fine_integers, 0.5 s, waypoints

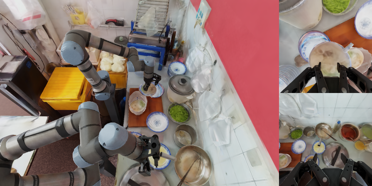R 376 -376 409, 45 -4 -89, -1 -100 4, 87. L 387 226 143, 0 0 -100, -41 -91 0, 55. Camera 321 -504 1091, 0 58 -81, 100 1 0
37608,-37583,40856,30198,13,7123,8718,38738,22610,14260,-30718,6546,-48,5488

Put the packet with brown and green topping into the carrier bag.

37609,-37583,40859,30198,13,7124,8721,30591,17540,13829,-31403,298,-64,1403
